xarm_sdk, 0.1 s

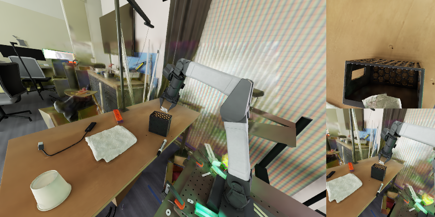R 434 -40 207, 38 -19 -91, -86 -43 -27, 46. Camera 139 353 438, 56 -71 -43, -75 -65 12
arm.set_servo_cartesian([434.3, -40.1, 206.7, -163.4, -18.7, -69.2])
arm.set_gripper_position(531)

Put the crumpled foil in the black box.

arm.set_servo_cartesian([438.4, -48.6, 210.0, -163.5, -17.1, -70.9])
arm.set_gripper_position(481)
